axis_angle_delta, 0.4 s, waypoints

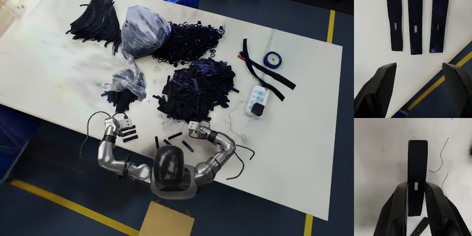R 250 -174 45, -2 -2 -100, 93 -36 -1, 16. L 263 313 96, 0 -1 -100, -96 -28 1, 49. Camera -14 -26 1133, 32 0 -95, -2 -100 -1

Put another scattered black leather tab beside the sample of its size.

right position: -6.0 -10.4 -0.9; rotation: 0.05 -0.03 -1.00 17.4; gripper: 0.2
left position: 0.0 0.0 0.0; gripper: 5.0
